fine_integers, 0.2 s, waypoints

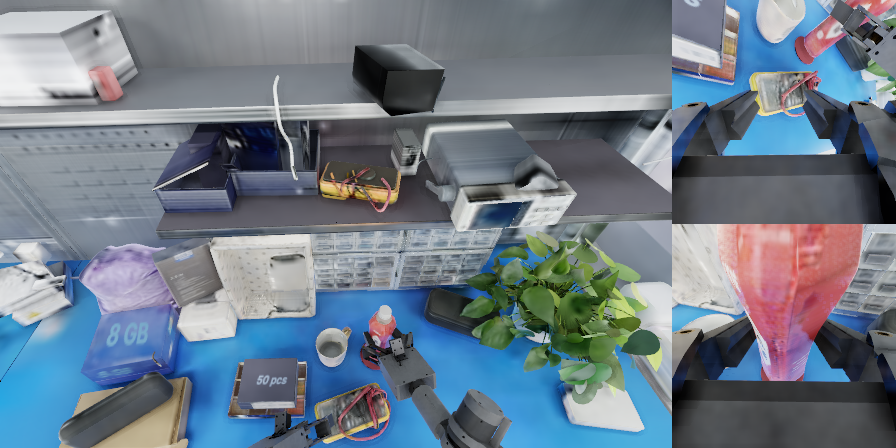R 514 -111 124, 84 25 -48, 28 -96 -1, 60. L 301 49 130, 47 -45 -76, 5 -85 53, 50. Base. Camera 104 4 926, 72 0 -70, -1 -100 -1
51443,-11098,12410,-25543,-3604,-15149,5972,30117,4902,12982,25277,2418,6189,5050,0,0,0

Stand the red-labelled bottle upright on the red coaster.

51390,-11109,11889,-25541,-3658,-15158,1886,30141,4899,13000,25268,2411,6202,4966,0,0,0
